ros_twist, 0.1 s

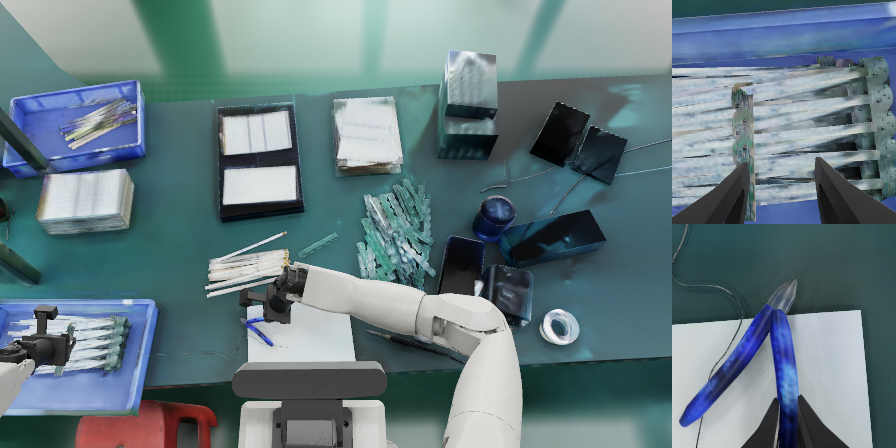R 456 151 36, -16 43 -89, 99 2 -16, 10. L 371 640 132, 48 -2 -88, -7 -100 -1, 40. Camera 32 -32 1368, 47 0 -88, -1 -100 0

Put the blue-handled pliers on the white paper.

right_twist: {linear: {x: -0.007, y: 0.008, z: -0.028}, angular: {x: 0.00, y: 0.00, z: 0.00}}
right_gripper: {position: 0.000}
left_twist: {linear: {x: 0.000, y: 0.000, z: 0.000}, angular: {x: 0.00, y: 0.00, z: 0.00}}
left_gripper: {position: 0.040}
